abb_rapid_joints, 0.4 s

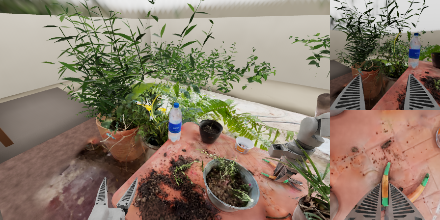R joints 55 -68 -150 -73 30 -9 48, 438 -552 24, 0 0 -100, 95 -31 0, 16. L joints 112 1 3 -121 3 -23 3, 357 209 137, 99 0 -14, 0 -100 0, 119. Base. Camera 48 24 685, 84 0 -54, 0 -100 0
T_ROB_R: MoveAbsJ [55.3,-68.4,-150.0,-73.4,30.5,-8.5,48.3], vmax, fine, tool0;
T_ROB_R: g_MoveTo 16.1;
T_ROB_L: MoveAbsJ [112.3,0.6,3.3,-120.7,2.5,-23.5,3.3], vmax, fine, tool0;
T_ROB_L: g_MoveTo 119.0;
Set_base [0.0,0.0,0.0];

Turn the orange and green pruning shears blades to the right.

T_ROB_R: MoveAbsJ [53.9,-67.4,-149.7,-72.8,31.6,-8.9,47.4], vmax, fine, tool0;
T_ROB_R: g_MoveTo 10.7;
